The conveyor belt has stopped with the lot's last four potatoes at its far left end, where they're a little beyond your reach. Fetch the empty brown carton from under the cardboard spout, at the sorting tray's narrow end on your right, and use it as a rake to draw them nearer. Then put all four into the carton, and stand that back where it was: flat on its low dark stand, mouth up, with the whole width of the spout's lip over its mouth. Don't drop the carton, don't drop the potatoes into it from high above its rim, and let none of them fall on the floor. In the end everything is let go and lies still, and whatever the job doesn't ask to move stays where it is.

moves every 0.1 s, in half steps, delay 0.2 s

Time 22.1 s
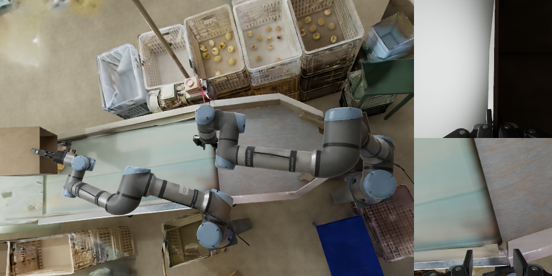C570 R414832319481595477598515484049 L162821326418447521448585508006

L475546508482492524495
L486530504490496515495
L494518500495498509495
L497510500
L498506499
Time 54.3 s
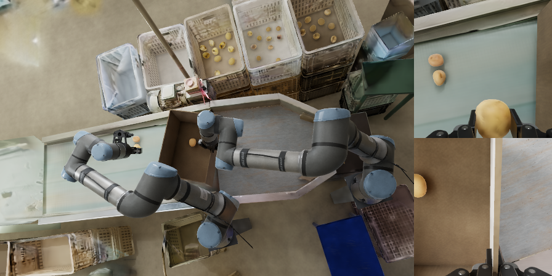C570 R411857322484596477598512483006 L317839325500598522600502490039

L718452510485508511490
L726472512482508511490
L718502513482508511490
L707526511485508511490
L674568506488506508490
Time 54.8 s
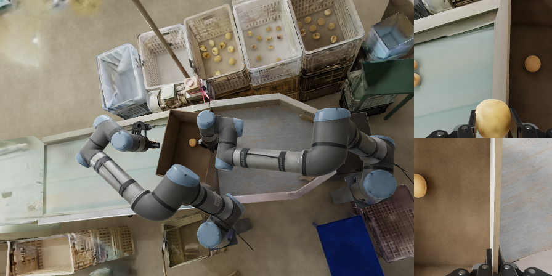C570 R411857322484596477598512483006 L348831327497599515599505486039

L644602504491506508490
L602642500493504505490
L569672499
L538690498
L517700499
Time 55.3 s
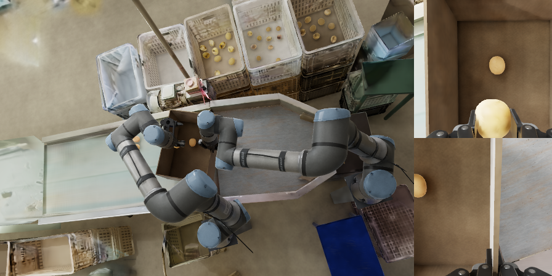C570 R411857322484596477598512483006 L371845329493599509598508483039

L504694498
L496686499
L493658499
L492632501
L493592499500500500521
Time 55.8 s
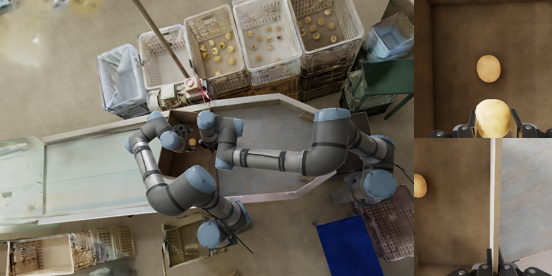C570 R411857322484596477598512483006 L373873329493599509598508483039

L494562500500500500521
L496536499500500500521
L497518500500500500521
L498508499500500500521
hold
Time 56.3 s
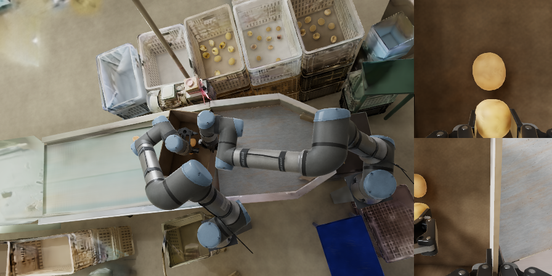C570 R411857322484596477598512483006 L372885329493599509598508483056

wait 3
L498484499
L500466500
L501422498
L502382501
L504336501
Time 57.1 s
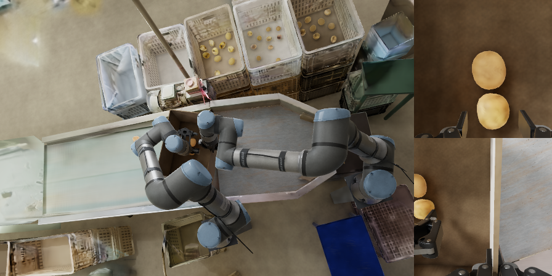C570 R411857322484596477598512483006 L372884328493599508598508483060

L506302500
L503284500
L501274498
L472294502506498500500
L445316506508498499500
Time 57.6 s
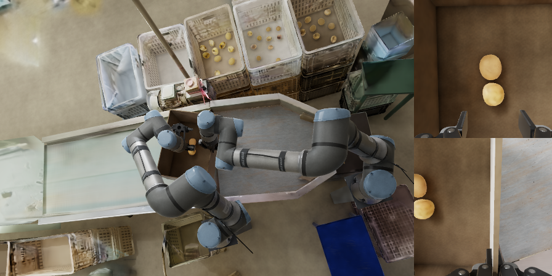C570 R411857322484596477598512483006 L372858329493599508598508483060

L395362513514496496508
L353400519518494494508
L315434523521494491508
L289458525522492490508
L278484526522492490500
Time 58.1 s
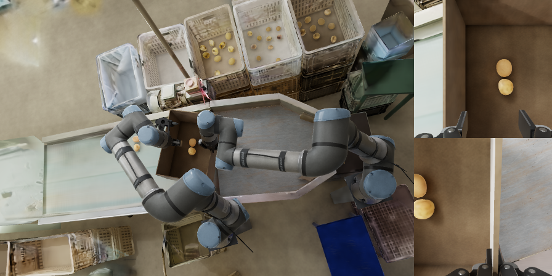C570 R411857322484596477598512483006 L359835331495599514599507485065

L275502523523492491500
L284538518519494493500
L294568513518494494500
L309606508515496495500
L320636504512496495500
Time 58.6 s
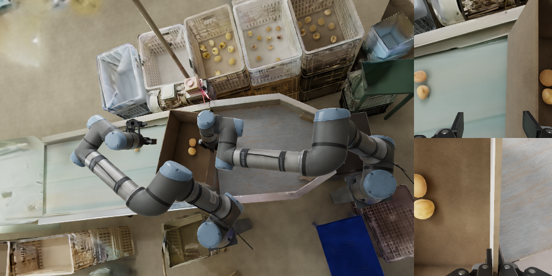C570 R411857322484596477598512483006 L326835334499597525599503489068

L328656501510498495500
L334668497508498497500
L335674496508498497500
L338678496508498497500
L348668496507498498500
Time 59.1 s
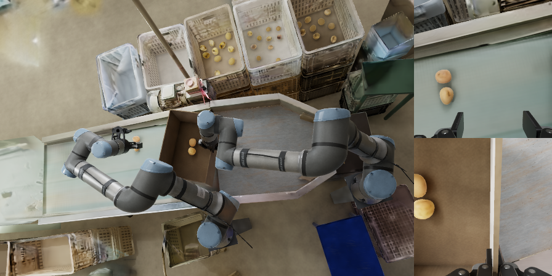C570 R411857322484596477598512483006 L300857335501595530600501491068

L358658497507498498500
L386626498506498500500
L412600498
L443564499
L466538500
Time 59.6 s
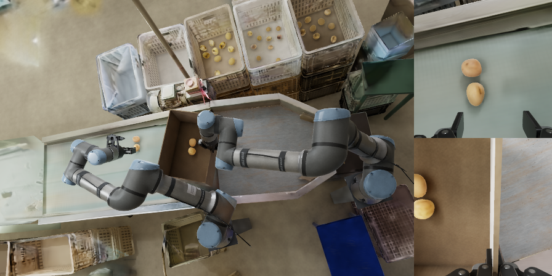C570 R411857322484596477598512483006 L279880334502594534600501492068

L482520500
L490510499
L494504500
hold
hold
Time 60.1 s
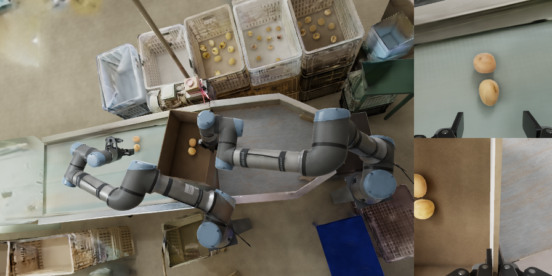C570 R411857322484596477598512483006 L275884334502594534600501492068

hold
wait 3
L502510504
L503522508
L503546518500500497500
L506568526
